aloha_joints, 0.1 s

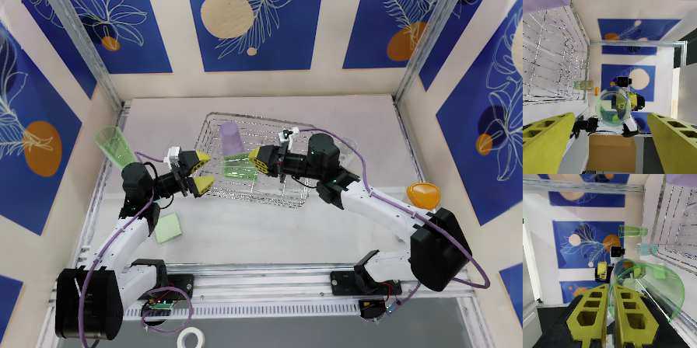R joints 37 74 47 22 -37 87, 261 18 292, 28 96 -8, -1 -8 -100, 5. L joints -3 57 23 33 63 -89, 257 137 248, 41 -91 -2, 2 -1 100, 92. Camera -191 -7 950, 52 0 -85, -2 -100 -1
[-0.053, 1.001, 0.402, 0.583, 1.095, -1.558, 0.99, 0.651, 1.293, 0.821, 0.378, -0.639, 1.512, 0.05]

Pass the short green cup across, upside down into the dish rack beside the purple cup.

[-0.053, 0.997, 0.406, 0.580, 1.088, -1.554, 1.00, 0.649, 1.293, 0.820, 0.370, -0.639, 1.512, 0.00]
